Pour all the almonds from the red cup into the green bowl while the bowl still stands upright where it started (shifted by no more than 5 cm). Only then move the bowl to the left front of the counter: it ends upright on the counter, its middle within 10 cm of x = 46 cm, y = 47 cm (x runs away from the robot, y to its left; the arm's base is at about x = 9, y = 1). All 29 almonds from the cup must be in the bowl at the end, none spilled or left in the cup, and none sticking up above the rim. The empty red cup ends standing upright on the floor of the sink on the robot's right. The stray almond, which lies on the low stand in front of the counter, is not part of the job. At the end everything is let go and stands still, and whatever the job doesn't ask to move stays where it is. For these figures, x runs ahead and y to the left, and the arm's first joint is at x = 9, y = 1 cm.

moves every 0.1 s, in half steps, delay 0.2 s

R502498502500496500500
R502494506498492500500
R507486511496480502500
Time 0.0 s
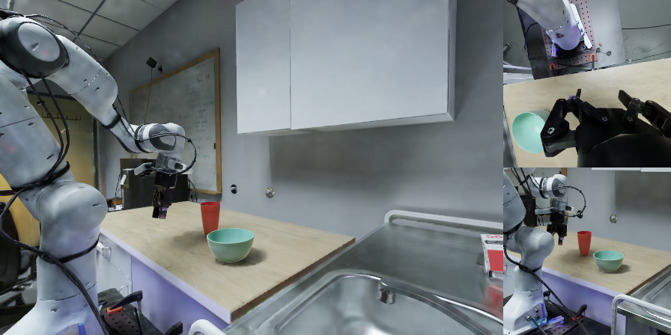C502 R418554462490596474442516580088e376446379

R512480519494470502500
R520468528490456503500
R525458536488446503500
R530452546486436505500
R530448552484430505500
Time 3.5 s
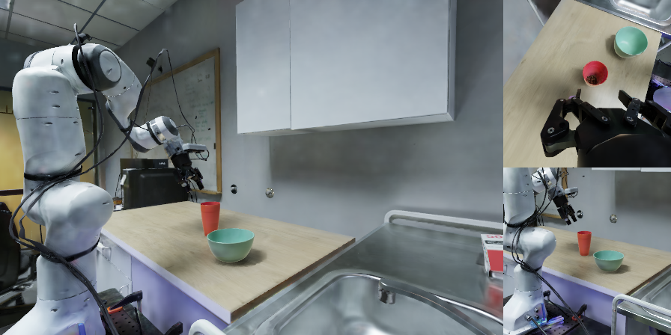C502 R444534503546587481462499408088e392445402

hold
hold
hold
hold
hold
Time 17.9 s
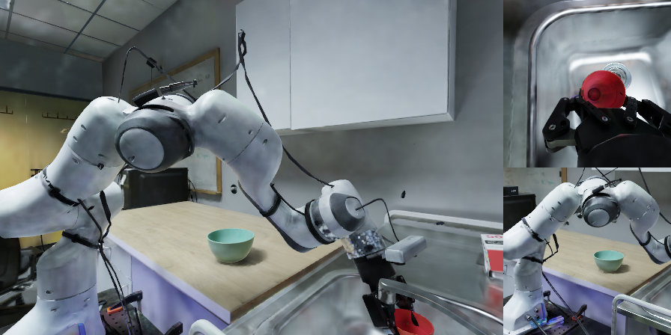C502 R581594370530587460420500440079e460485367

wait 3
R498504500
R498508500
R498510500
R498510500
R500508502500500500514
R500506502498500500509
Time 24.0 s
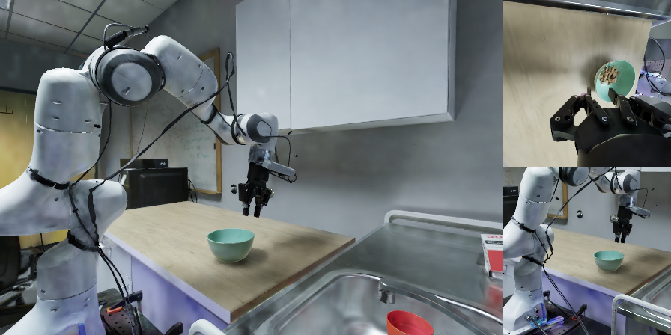C502 R499551454481597484428475435047e431454382

R491584485
R493564492e530520480
R498548496e531520482
R500530502
R502520504
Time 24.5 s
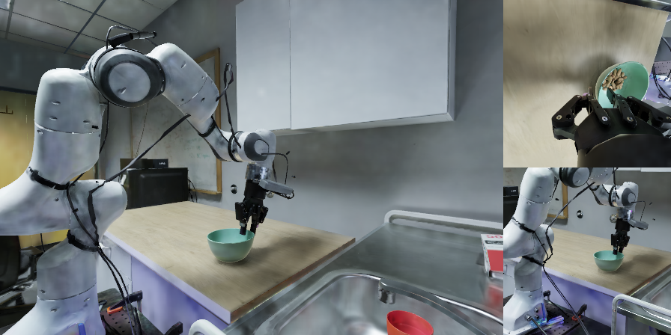C502 R496563450481597484429475434040e432455380

R504516504498502498460
R506514504498502498460
R506514504498502498462
R506514504498502496472
R504512506498502498481
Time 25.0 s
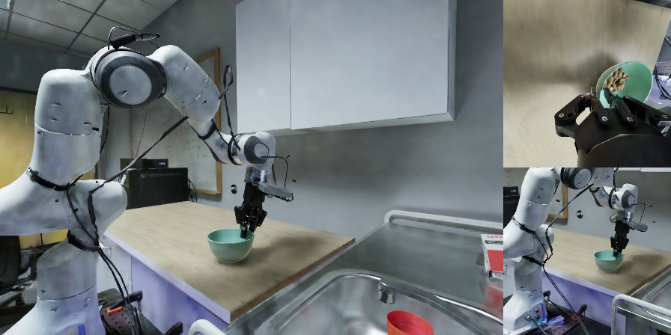C502 R496565450480597484429475434023e434456379

R502508506500502498491
R502506502500500500494
R502506502500500500495
R502490502500500500495
R502476502
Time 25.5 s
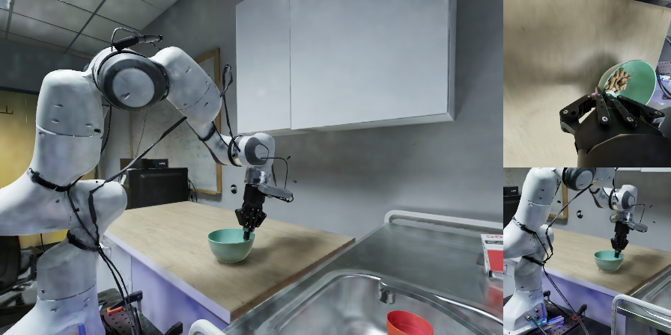C502 R496566451482597483428475435005e435456379

R502460500
R500446500
R498452496
R495460492
R493470492
R491474491
R491476493
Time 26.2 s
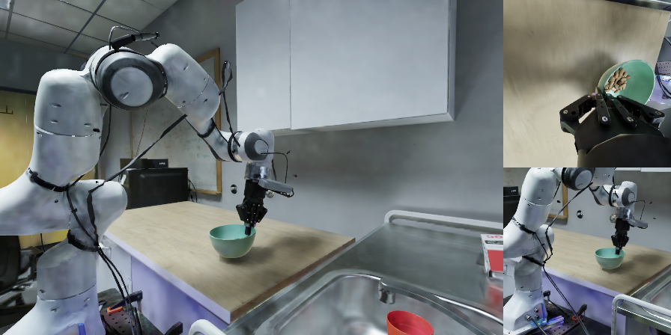C502 R498562452484597484428477434005e434456378

R494478494
R496484496
R498492496
R500498496
hold
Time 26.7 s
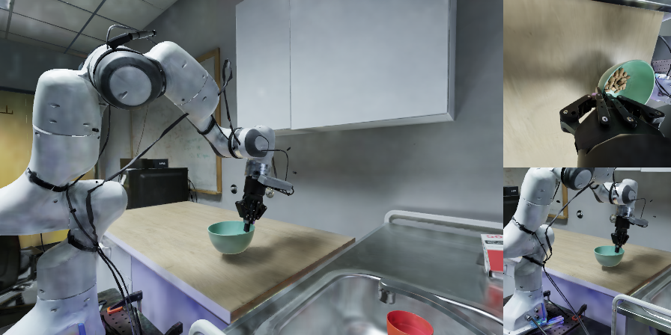C502 R497559451481597484428475435005e433456378

hold
hold
hold
hold
hold
